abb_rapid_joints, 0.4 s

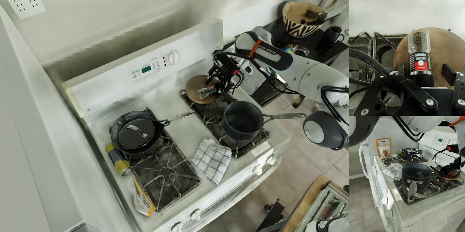R joints -24 49 1 -63 41 103 70, 751 -142 67, 19 62 -76, 96 -28 1, 73. Camera 360 491 950, 39 -38 -84, -70 -71 0
MoveAbsJ [-23.6,49.4,1.3,-62.7,40.9,103.3,70.2], vmax, fine, tool0;
g_MoveTo 73.3;

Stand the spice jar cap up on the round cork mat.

MoveAbsJ [-24.3,49.7,2.2,-61.9,41.1,101.8,70.4], vmax, fine, tool0;
g_MoveTo 28.8;
